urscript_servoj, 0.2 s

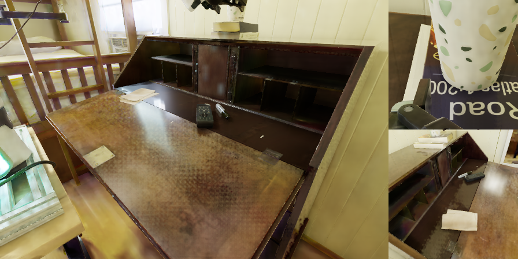R joints -15 10 -1 -109 106 155 62, 744 -172 338, 92 17 -36, 19 -98 3, 88. Camera 88 -655 286, 61 63 -48, 72 -70 0
servoj([-0.2622, 0.1795, -0.0098, -1.9076, 1.8493, 2.7013, 1.0769])
rq_move(1)

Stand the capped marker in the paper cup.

servoj([-0.2946, 0.0232, -0.0367, -2.0926, 1.6931, 2.5987, 1.1367])
